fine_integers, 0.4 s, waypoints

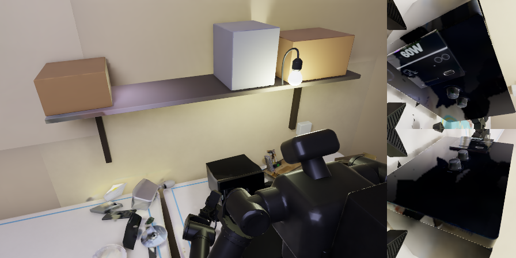R 443 -64 51, 64 65 -40, 75 -64 16, 108. L 443 97 51, 61 -69 -39, -78 -61 -15, 108. Camera -503 522 1060, 84 -23 -48, -29 -96 -4
44296,-6380,5128,-21077,-11074,-14851,10780,44257,9651,5125,20609,-11394,14651,10780

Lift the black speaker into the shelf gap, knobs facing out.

44048,-4935,6525,-20826,-11903,-15682,10780,44220,8753,6413,20403,-12266,15485,10780
